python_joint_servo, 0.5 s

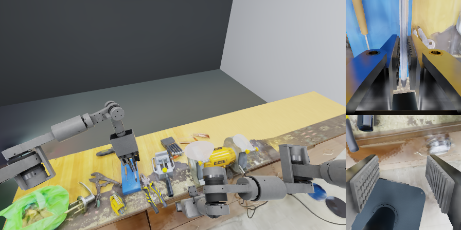R joints -51 98 25 -112 11 108 81, 329 -66 99, 42 9 -90, 21 -98 0, 47. L joints 30 87 -46 -63 -64 92 -71, 498 182 75, -17 -15 -97, 29 -95 9, 7. Torso joints 232. Base. Camera 56 -2 761, 77 0 -64, 0 -100 0
right.servo_j([-0.886, 1.710, 0.429, -1.951, 0.194, 1.877, 1.410])
right.gripper.move(0.047)
left.servo_j([0.532, 1.525, -0.808, -1.095, -1.124, 1.597, -1.245])
left.gripper.move(0.007)
torso.move(0.232)
base.move(0.000, 0.000, 0.000)

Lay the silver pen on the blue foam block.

right.gripper.move(0.050)
left.servo_j([0.563, 1.531, -0.797, -1.045, -1.112, 1.544, -1.197])
left.gripper.move(0.004)
base.move(0.000, 0.000, 0.001)
